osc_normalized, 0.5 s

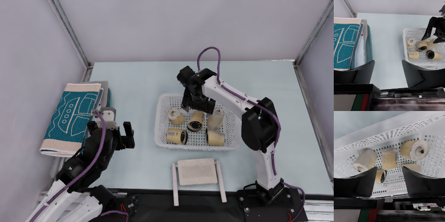R 355 -85 109, 30 -13 -94, -36 -93 1, 80. L 218 220 235, 91 -13 -40, -13 -99 5, 88. Camera -171 24 959, 54 3 -84, -5 -100 -6

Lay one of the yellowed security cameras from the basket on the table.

[0.026, 0.003, -0.324, 0.017, -0.007, -0.059, -0.79, 0.000, 0.000, 0.000, 0.000, 0.000, 0.000, -0.99]
